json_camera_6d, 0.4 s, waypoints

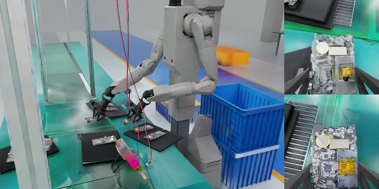R -333 169 1879, -49 87 2, -49 -30 82, 71. L -77 180 1861, -58 81 -5, -50 -30 81, 71. Base. Camera 895, 0 -94 -34
{"right": {"position": [-0.333, 0.169, 1.879], "rotation": [-0.718, -0.393, -0.575, -0.490, -0.302, 0.818], "gripper": 0.071}, "left": {"position": [-0.077, 0.180, 1.861], "rotation": [-0.648, -0.495, -0.579, -0.496, -0.303, 0.814], "gripper": 0.071}, "base": [0.000, 0.000, 0.000]}

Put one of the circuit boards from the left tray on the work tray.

{"right": {"position": [-0.333, 0.169, 1.879], "rotation": [-0.718, -0.392, -0.575, -0.490, -0.302, 0.818], "gripper": 0.064}, "left": {"position": [-0.077, 0.181, 1.861], "rotation": [-0.648, -0.494, -0.579, -0.496, -0.304, 0.814], "gripper": 0.064}, "base": [0.005, -0.020, 0.000]}
